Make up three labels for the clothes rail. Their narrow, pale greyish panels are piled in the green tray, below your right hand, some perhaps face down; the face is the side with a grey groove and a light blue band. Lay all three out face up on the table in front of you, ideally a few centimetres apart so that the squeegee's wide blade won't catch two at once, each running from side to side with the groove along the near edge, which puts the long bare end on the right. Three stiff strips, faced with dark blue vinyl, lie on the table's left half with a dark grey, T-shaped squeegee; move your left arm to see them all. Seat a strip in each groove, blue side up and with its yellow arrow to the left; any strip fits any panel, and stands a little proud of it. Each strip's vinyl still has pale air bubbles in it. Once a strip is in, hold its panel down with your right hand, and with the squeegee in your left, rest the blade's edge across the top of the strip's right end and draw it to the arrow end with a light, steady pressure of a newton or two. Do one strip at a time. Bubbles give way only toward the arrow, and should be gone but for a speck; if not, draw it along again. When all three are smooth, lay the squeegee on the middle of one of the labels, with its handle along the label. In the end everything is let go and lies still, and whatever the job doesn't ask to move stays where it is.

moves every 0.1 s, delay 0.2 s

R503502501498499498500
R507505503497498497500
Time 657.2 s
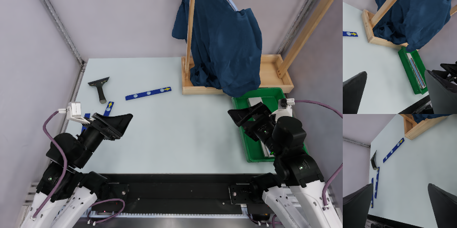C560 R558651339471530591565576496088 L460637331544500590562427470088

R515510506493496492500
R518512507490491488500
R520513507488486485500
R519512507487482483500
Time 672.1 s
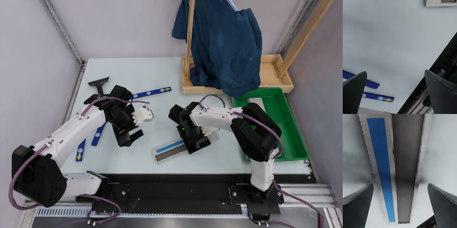C560 R517711335515599503540497408088 L454685334526596510540499408088

R497499504
R497497504
R497496503
R497491503503500503500
R496487504504500504500
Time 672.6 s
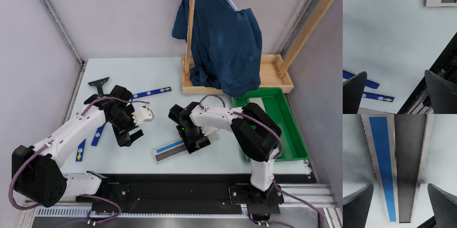C560 R517711336515599504540498408088 L454685334526596510540499408088

R495481505505500505500
R495477505505500506500
R502473505505493504500
R508470506504486502500
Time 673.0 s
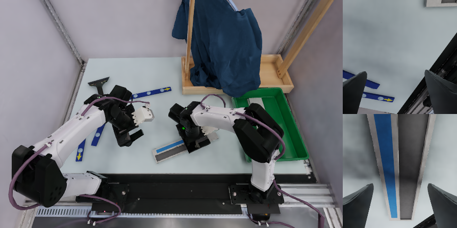C560 R516709336512599506540501408088 L454685335526596510540499408088

R523470508503481499500 L505501499
R536471511503478497500 L511502499
R540474513502480497500 L513503500
R545478512502480496500 L523505500
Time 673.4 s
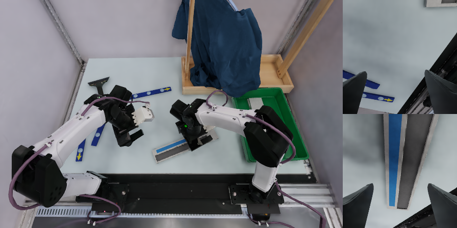C560 R519701338508599512551506414088 L455685335526596511539499408088

R547482508501479496500 L530507501
R549484507501478495500 L537509501499497501500
R537488505501482496500 L527508502499496501500
R536487506501482496500 L528507503499495501500
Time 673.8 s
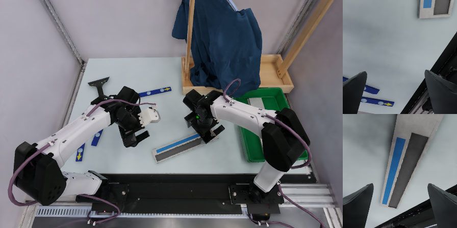C560 R531695342508599515564507423088 L464686334527596510536500407088

R538487507501481497500 L532507503499495501500
R545486508501480496500 L542509503499496501500
R536488507501484497500 L533509501499497501500
R534486506501483498500 L531510502500496501500
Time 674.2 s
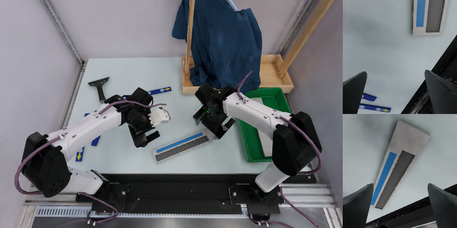C560 R542691345508598518574506434088 L474687334527596510536499407088

R535487505500481498500 L532508503500495501500
R542485508501479498500 L541509503500496501500
R533487507501484499500 L533509502500497501500
R530486506501482499500 L532510501500496501500
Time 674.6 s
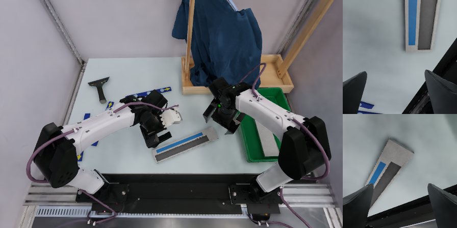C560 R551688347508598520582505443088 L482688335527596510537499407088

R531486507501480499500 L533509501500495501500
R538483510501479500500 L542509502500496501500
R544481513503478500500 L546513501500497501500
R543481515505476501500 L542515501499497501500
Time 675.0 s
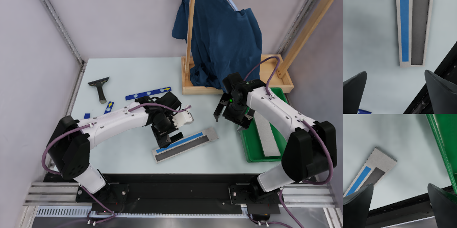C560 R564686349509598519590500456088 L495690335527596510537499407088

R541483515505475501500 L539515501499496502500
R542488515505475501500 L530517501500496502500
R542490516506475500500 L523519501500497501500
R543493516506474500500 L516522499500497502500
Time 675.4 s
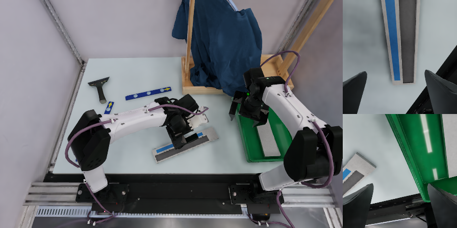C560 R577683351507598520595499469088 L507693335527596509537498407088

R528494516507479501500 L509517501500497502500
R529495519507479501500 L507516502500497502500
R532498521508479501500 L504514501
R538499522508478501500 L503513501
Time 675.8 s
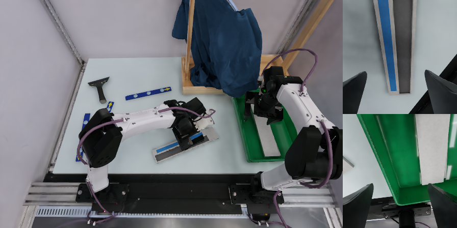C560 R590683351504598520599498488088 L512697335526596509538498408088

R540509523507481501500 L502512501
R533514524507482501500 L500512500
R524515524507485501500 L498512499
R516517523507489502500 L498511498
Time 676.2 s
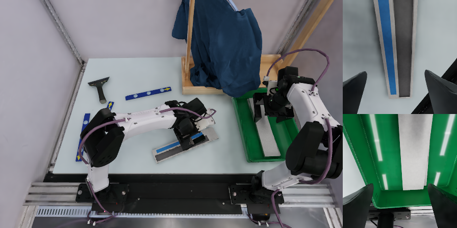C560 R602685353501598522600498502088 L513698336528596510539499408088

R510517520507493502500 L497511498
R507519517506495502500 L497511498
R506520513504497503500 L497511498
R505517512504498503500 L497508498
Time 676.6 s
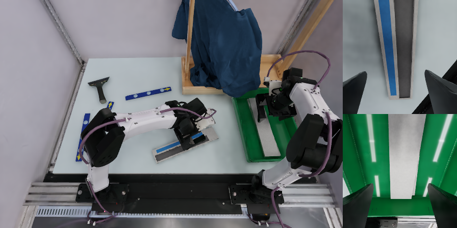C560 R605689356500597524599497510088 L513698336527596510539499408088

R504514512504498503500 L497505498
R503513511504498503500 L497503498
R503512511504498503500 L497502498
R503513510504499503500 L498501499
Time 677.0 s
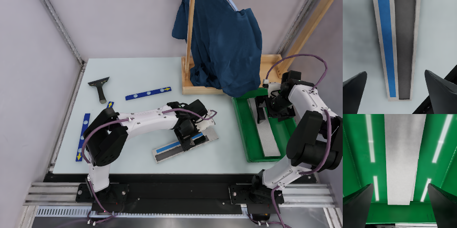C560 R606693357500597524599497511088 L513700335526596510540499408088

R503513509503499503500
R502510509503499503500
R502508509503499503500
R502506508503499503500
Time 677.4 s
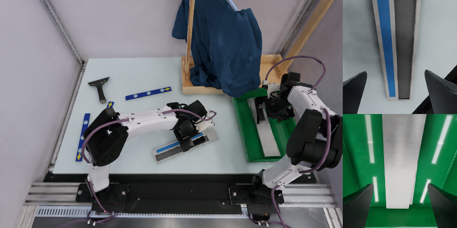C560 R607695358500597525599497511088 L513701335525596510540499408088

R501505507503499503500
R501505507503499503500
R501505507503499503500
R501504506503499503500
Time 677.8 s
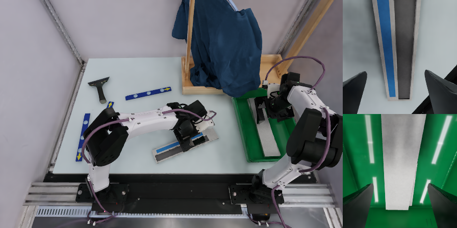C560 R607696359500597525599497511088 L513701335525596510540499408088

R500503504502499502500
R499501502
hold
hold
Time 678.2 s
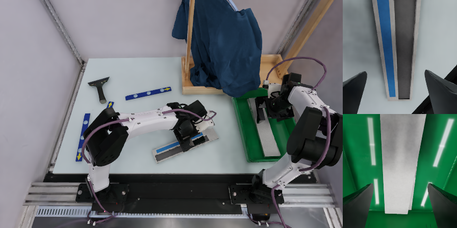C560 R608697360498596527599499511088 L513701335525596510540499408088

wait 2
L502503500
L503507499
L505514499501500499500
L506519499
L505522498
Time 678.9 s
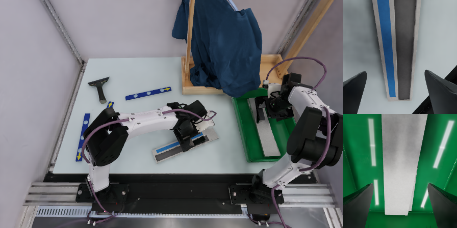C560 R607697360497596528599499512088 L513701335526596511540499408088

L505519499
L504516500
L504514501
L503515500
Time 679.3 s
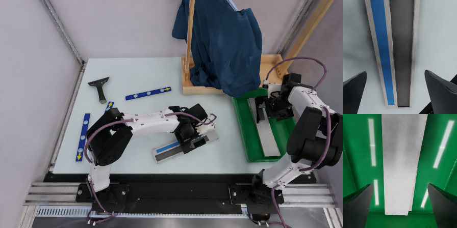C560 R607697360497596528599499512088 L514706335526596510539499408088

L502516500
L501515499
L501514499
L501510499
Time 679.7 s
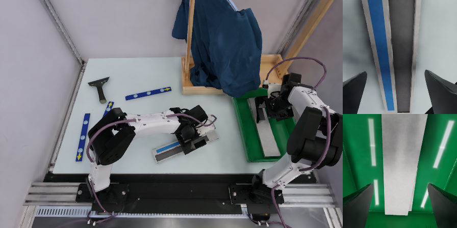C560 R607697360497596528599499512088 L515708335526596511539499408088

L500509499
L500507499
L499507499
L499507499
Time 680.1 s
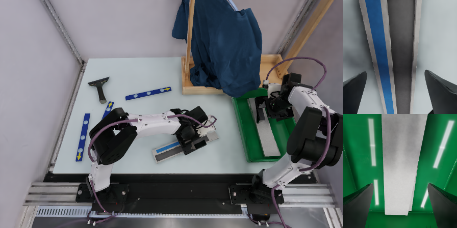C560 R607697360497596528599499512088 L515709335527596511539499408088

L499507499
L499506499
L499504499
hold
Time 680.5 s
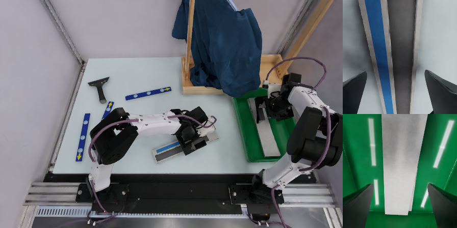C560 R607697360497596528599499512088 L515710335526596511540499408088

hold
hold
L500499500500500499460
L500500500500500499460
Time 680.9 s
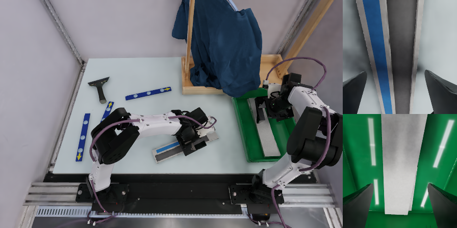C560 R608697360497596527599499512088 L515711335526596511540500408088

L500499500500500499460
L500499500500500500460
L500499500500500500460
L500499500500500500460
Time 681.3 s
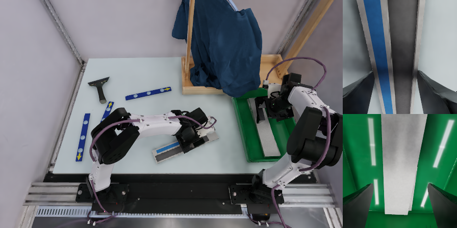C560 R608697360497596527599499512088 L515711335526596511540500408063

L500497500500500499490
L501495501
L502489501501500497490
L503483502502500496490
L503479501503502495490
L504475500504504494490
L503474496504512494490
L503475492504520495490
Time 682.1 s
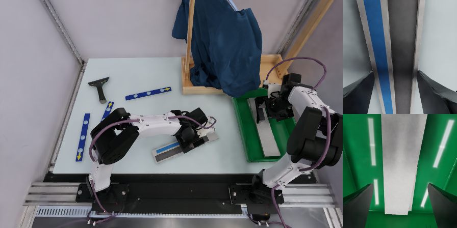C560 R608697360497596527599499512088 L515710334526596511540500408063

L501479488503527497490
L500482484502530498490
L498488483500529499490
L496492483499527500490
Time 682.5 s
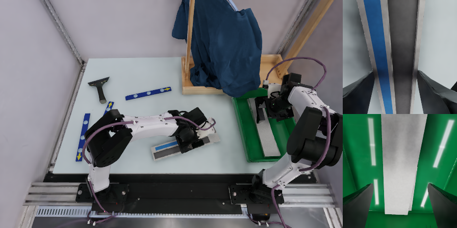C560 R608697360497596527599499512088 L515707333530595511528502404063

L496497487499520501490
L497500490498513501490
L497501492498509501490
L498500493498506500490
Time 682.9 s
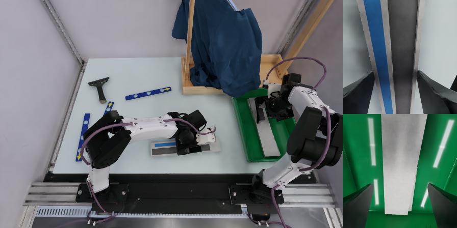C560 R608697360497596527599499512088 L514707330530595505508503400063

L498503493497505501490
L498505494497504501490
L500506494497504501490
L499507494497504502490
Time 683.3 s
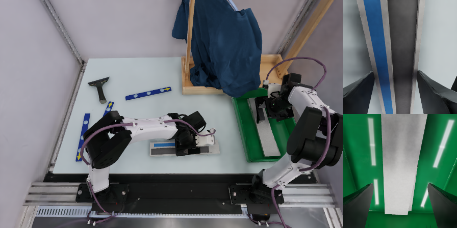C560 R608697360497596527599499512088 L513708329529596504505502400063

L499508494497504502490
L499506494497504501490
L500504495497504501490
L500502496497504500490
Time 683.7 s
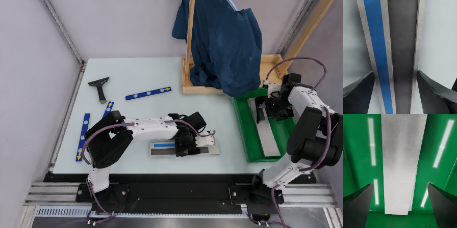C560 R608697360497596527599499512088 L513710329528596503505502400063

L501502496498504500490
L501502496498503500490
L501501497498503500490
L501501497
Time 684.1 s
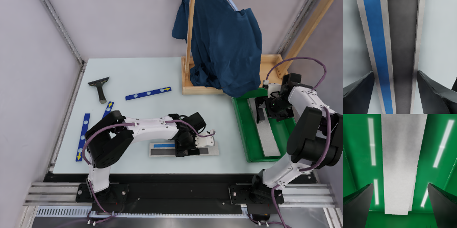C560 R608697360497596527599499512088 L513710329528596502504501400063

L500500498
hold
hold
hold
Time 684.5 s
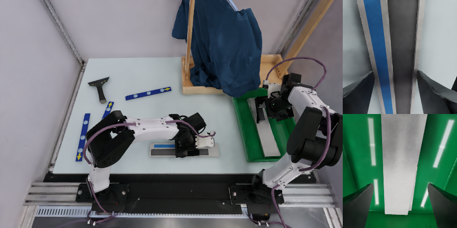C560 R608697360497596527599499512088 L513711328528596500501500400063

hold
hold
L501498501
L501498501
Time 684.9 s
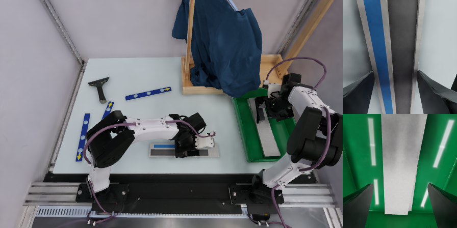C560 R608697360497596527599499512088 L512711328527596499501499400063

L501498501
L501498501
L501498501
L501498501
L501498501
L501498501
L501498501
L501499501
L501499501
hold
R500504501500501500500 L501499501500500500525
R500509502500502500500 L501499501500500500525
R500519503500505500500 L501499501500500500524
R500527505501508500500
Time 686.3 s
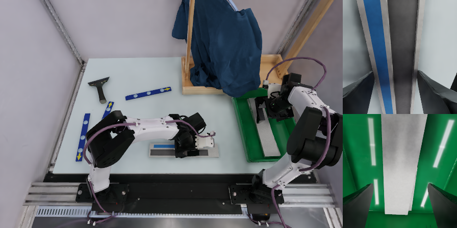C560 R607697360497596527599499512088 L513711328527596499501499400074

R501530506501508500500 L499500499
R502530507501506500500 L499499500500500500500
R502524508501504500500 L500495500501500499500
R502519508 L502491501502500497500
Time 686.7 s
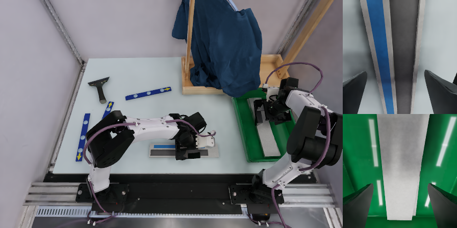C560 R607703359498596527600500506088 L513710328528596500501499400087

R502513508 L503485502502500496500
R502510506 L504481502503500495500
R501510504 L504481502503500495500
R501509503 L503479502503500495500
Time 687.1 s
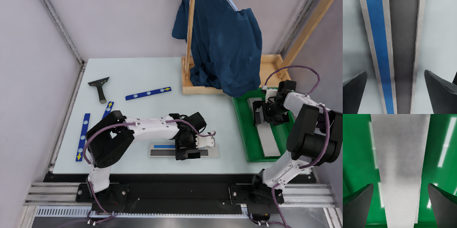C560 R607706360499596529600500504088 L513709328528596500501500400087

R501509502 L503481502502500496500
R501509502 L502482501502500497500
R500508501 L502481501502500497500
R500505501 L502483501502500497500
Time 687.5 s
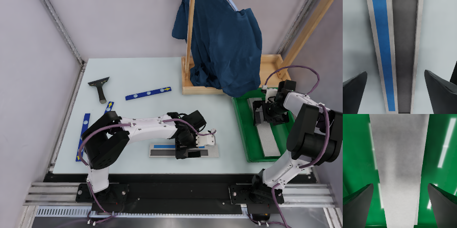C560 R608707360499596529600500504088 L514706328531595501501501400087

L502482501502500497500
L502482501
L502484501
L501486501
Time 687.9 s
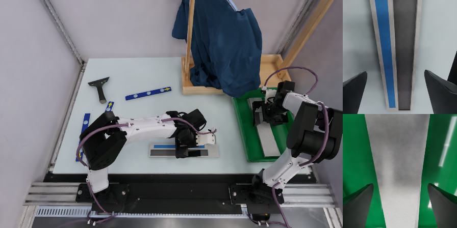C560 R608708361499596528600500503088 L514704328531595502501501400087

L501488501
L501489501
L502490501
L502490501
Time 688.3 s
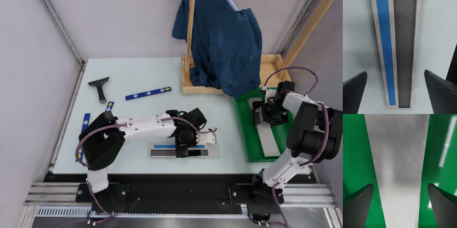C560 R608708361500596528600500503088 L514703328531595502501501400087

L502490501
L502493501
L501497501
hold
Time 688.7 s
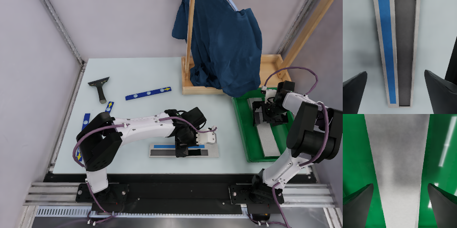C560 R608708361500596528600500503088 L514700329533594503501503400087

L499503500
L499503500
L499503500
L499503500
L499503500
L499503500
L499503500
L499503500
L499503500
L499503500
L499503500
L499503499
L499502500
L499502500
L499502500
L499502500
R500499500 L500502500
R500498500 L499502500
R501497501 L499502499
R501496502 L499502500
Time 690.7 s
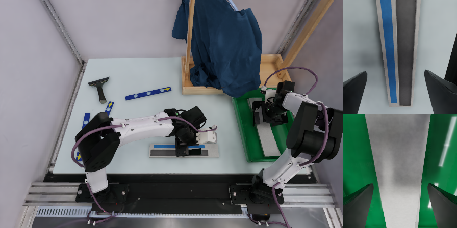C560 R608708361499596528600500503088 L514699329534594503501503400087

R501496503
R501496503
R502496504
R502496505
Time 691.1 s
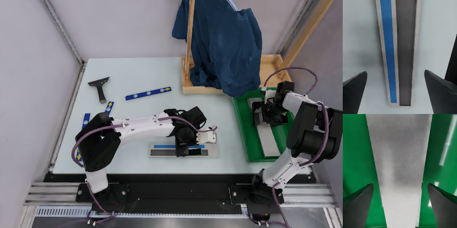C560 R607709360499596527600500503088 L514699329534594503501503400087

R502496505
R502496505
R502496505
R501497504
R501498502
hold
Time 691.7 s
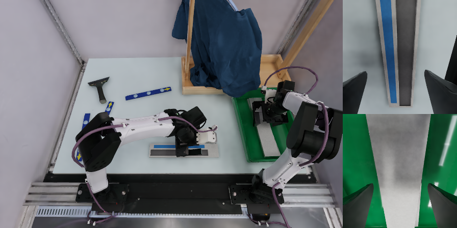C560 R608708361499596528600500503088 L514700329534594503501503400087

hold
R500500500
R500501500
R500502500
R500503499
R500503499
R500503499
R500503499
R500503499
R500503499
R500503499
R499503498
R499503498
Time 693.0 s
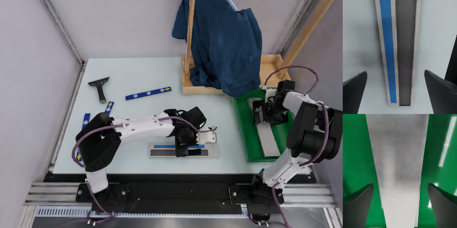C560 R608708361500596528600500503088 L514700329533594503501503400087

R499503497
R499502498
hold
hold
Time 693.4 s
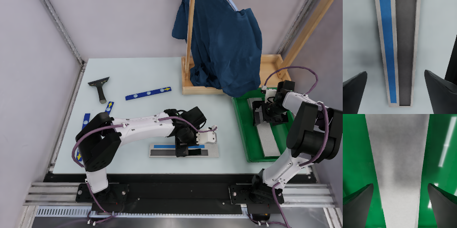C560 R608708361500596528600500503088 L514700329533594503501503400087

hold
hold
R500500500499500500460 L499497500500499497500
R500500500499499500460 L498494500500499495500
R500500500500500500460 L495486500501498487500
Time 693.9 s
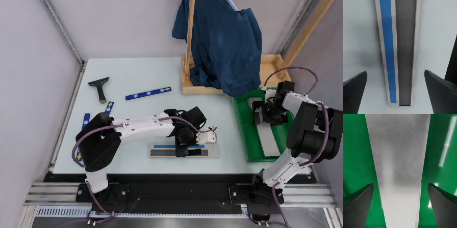C560 R608708361499596528600500503083 L514700329533594503501503400087

R500500500500500500460 L497473501502498479500
R500500500500500500460 L498460503504497470500
R500499500500500500460 L503452507505496465500
R500497500 L506453508505497463500
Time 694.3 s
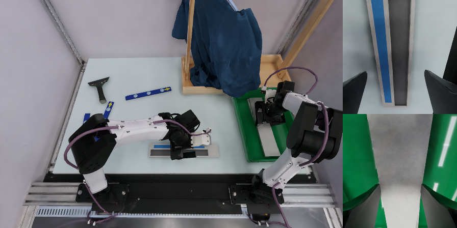C560 R608708361499596528600500503063 L509701327537593503503502400087

R500494500 L507456509503497464500
R500484500 L506458512503497464500
R500474500 L506458513503498463500
R500461499 L505457514504499463500
